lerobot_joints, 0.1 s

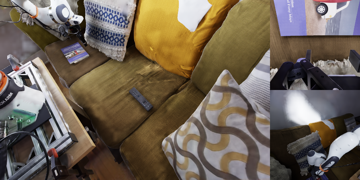R joints 62 76 -11 -78 13 146 50, 392 488 200, -2 -14 -99, 5 99 -14, 70. Camera 253 -470 893, 21 44 -87, 77 -63 -13
{"j1.pos": 62.3, "j2.pos": 76.1, "j3.pos": -11.2, "j4.pos": -77.7, "j5.pos": 12.8, "j6.pos": 146.1, "j7.pos": 50.4, "grip.pos": 80}

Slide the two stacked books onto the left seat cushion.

{"j1.pos": 64.5, "j2.pos": 79.2, "j3.pos": -12.9, "j4.pos": -76.6, "j5.pos": 12.1, "j6.pos": 150.0, "j7.pos": 53.1, "grip.pos": 81}
